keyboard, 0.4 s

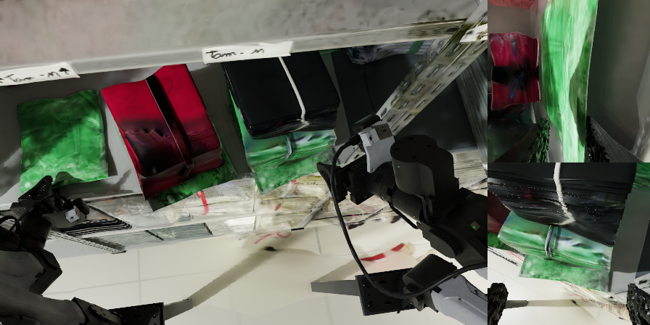R 180 629 220, -45 65 62, 85 11 51, 94. L -436 797 212, -2 33 94, 13 94 -33, 31. Camera 824, 0 95 32, 100 0 0

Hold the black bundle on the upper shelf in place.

L> d22 r50 s37 k2 q5 j1
